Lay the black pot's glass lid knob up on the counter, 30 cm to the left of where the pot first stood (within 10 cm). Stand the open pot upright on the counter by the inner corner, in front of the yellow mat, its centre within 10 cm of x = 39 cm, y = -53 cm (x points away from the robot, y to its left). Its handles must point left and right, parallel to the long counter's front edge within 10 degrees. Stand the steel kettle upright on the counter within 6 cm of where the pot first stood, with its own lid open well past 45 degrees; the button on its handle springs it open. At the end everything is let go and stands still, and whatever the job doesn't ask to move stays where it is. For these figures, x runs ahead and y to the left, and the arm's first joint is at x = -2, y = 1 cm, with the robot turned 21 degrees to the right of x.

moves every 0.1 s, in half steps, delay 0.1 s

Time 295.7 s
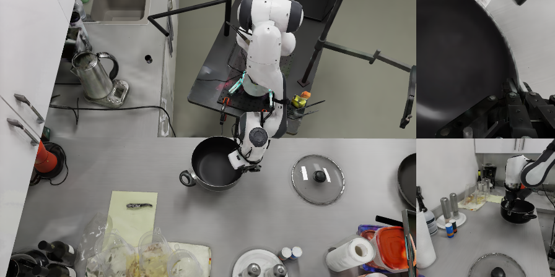C563 R537854383495600503593506465004e551712469

R421498495499512502496
R419502494500512500496
R410504494500512500496
R425504495500510500496
R420504497502510501496
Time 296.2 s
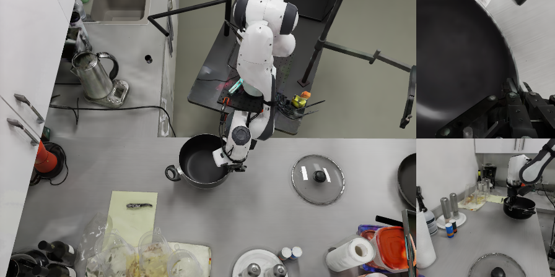C563 R522853383495600502590505457004e547712469

R417504498502512501496
R408502497502514501496
R423502499503512499496
R420502499504512500496
R418504500504512500496
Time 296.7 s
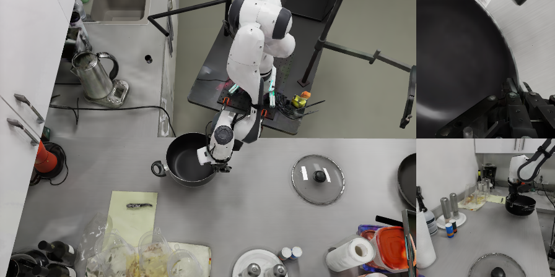C563 R507853383495600501586505449004e543714468

R409504500504514500496
R423504499504510500496
R418504500504512500496
R413504500504512500496
R406504501503514499496
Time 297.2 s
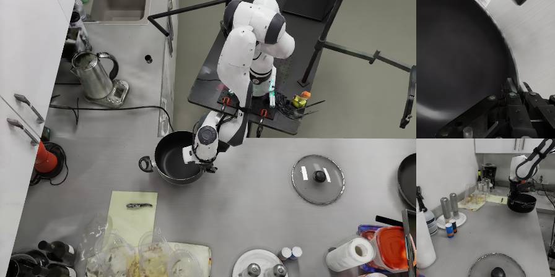C563 R493854383495600502581505442004e538717466

R422504500503510499496
R418504500504510500496
R415504501504512500496
R405504498504514500496
R421504498504512500496
